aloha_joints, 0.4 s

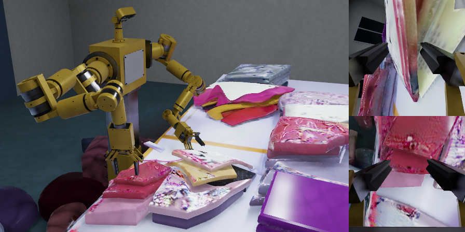R joints 32 -6 -12 -87 99 110 -92, 293 -613 181, -5 24 -97, 97 23 1, 69. L joints 25 90 54 -85 26 79 -64, 435 -83 62, 73 -64 -22, -34 -7 -94, 61. Camera 903 -1735 877, -32 88 -34, 94 35 0
[0.435, 1.577, 0.945, -1.481, 0.454, 1.371, -1.122, 0.67, 0.552, -0.096, -0.210, -1.520, 1.734, 1.920, -1.613, 0.76]

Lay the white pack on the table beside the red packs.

[0.432, 1.606, 0.944, -1.382, 0.438, 1.295, -1.158, 0.67, 0.552, -0.096, -0.210, -1.520, 1.734, 1.920, -1.613, 0.77]
